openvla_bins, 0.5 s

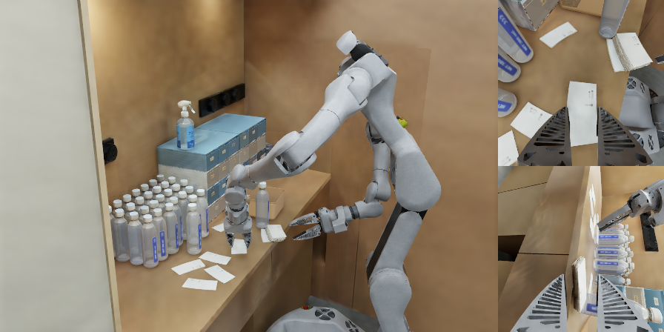R 187 266 2056, -95 30 2, -29 -90 -32, 56. L -36 297 1915, 3 67 74, 100 2 -5, 52. Camera 991, 0 -94 -34

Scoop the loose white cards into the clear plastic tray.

128 133 130 133 123 129 120 128 128 128 128 128 128 101
